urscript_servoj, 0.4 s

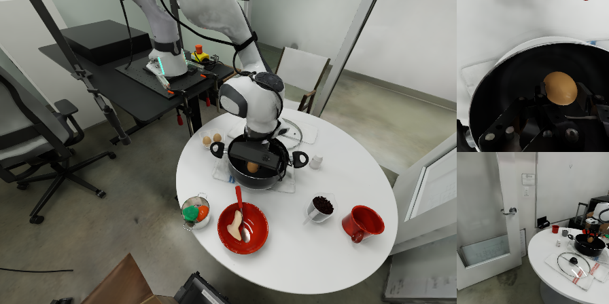R joints -32 57 16 -98 -22 150 -109, 603 -173 99, -3 3 -100, -97 -26 2, 40. Camera 775 -556 631, -40 53 -75, 79 61 1
servoj([-0.5633, 0.9989, 0.2737, -1.7042, -0.3851, 2.6120, -1.9024])
rq_move(133)

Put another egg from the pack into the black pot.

servoj([-0.5220, 1.0888, 0.2297, -1.6352, -0.4133, 2.6717, -1.8851])
rq_move(254)
